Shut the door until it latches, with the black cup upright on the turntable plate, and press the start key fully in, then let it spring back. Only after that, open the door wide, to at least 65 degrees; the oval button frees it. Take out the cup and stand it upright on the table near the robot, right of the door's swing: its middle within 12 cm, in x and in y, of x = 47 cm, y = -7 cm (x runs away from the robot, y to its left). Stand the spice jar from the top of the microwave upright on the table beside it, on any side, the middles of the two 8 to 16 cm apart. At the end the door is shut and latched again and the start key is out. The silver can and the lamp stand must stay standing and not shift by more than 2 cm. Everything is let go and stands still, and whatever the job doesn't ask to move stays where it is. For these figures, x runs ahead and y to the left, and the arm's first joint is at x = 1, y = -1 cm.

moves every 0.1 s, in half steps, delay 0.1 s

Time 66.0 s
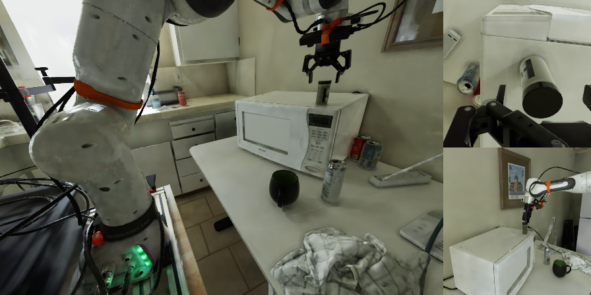C524 R601519426509599510429499570089e493459354

R513530505
R511518504
R511508504
R511506504
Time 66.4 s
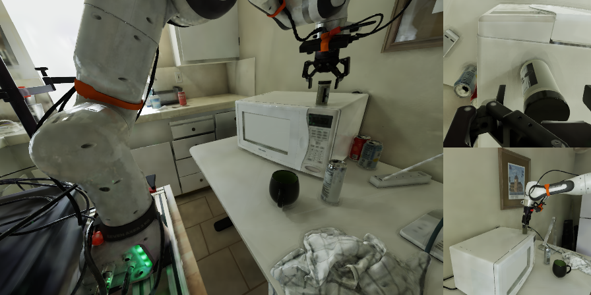C524 R601523426509599510429499570089e493459354

R511504504
R511504504
R511506504
R510504502
R510504502
R507500501
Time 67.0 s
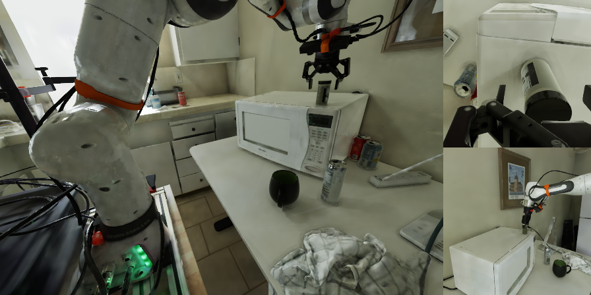C524 R602524426509599511429499570089e494460354

R505498502
R503496503
R503496501
R500498500
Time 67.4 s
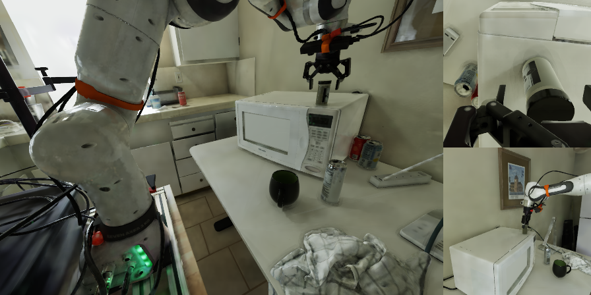C524 R602524426510599511429499570089e494460354

hold
hold
hold
hold
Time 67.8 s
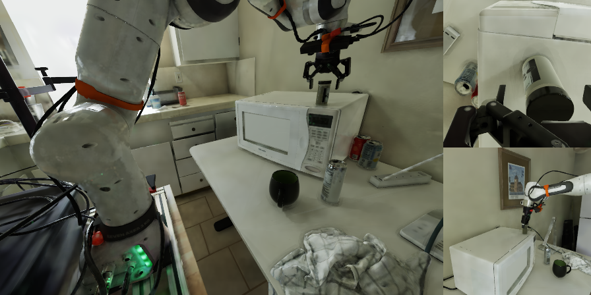C524 R603524427510599511429500570089e494460355

hold
hold
hold
R497500499498500501460
R498500501498500501460
